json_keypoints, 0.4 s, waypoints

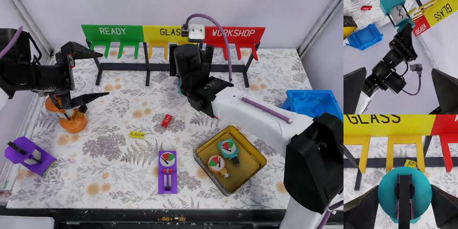R 504 -45 206, 96 0 -27, -1 -100 0, 70. L 379 200 278, 49 -63 -60, 85 17 51, 98. Camera 14 7 708, 50 0 -87, 1 -100 1
{"right": {"points": [388.9, -44.2, 238.9, 504.6, 0.1, 206.3, 504.1, -89.7, 206.3]}, "left": {"points": [320.0, 275.4, 350.8, 428.8, 210.0, 308.4, 328.7, 189.5, 248.6]}}

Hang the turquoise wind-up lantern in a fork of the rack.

{"right": {"points": [400.1, -46.7, 241.2, 515.5, -21.4, 209.0, 515.6, -70.9, 208.5]}, "left": {"points": [321.5, 275.0, 349.2, 430.3, 210.0, 305.8, 329.4, 189.4, 246.6]}}
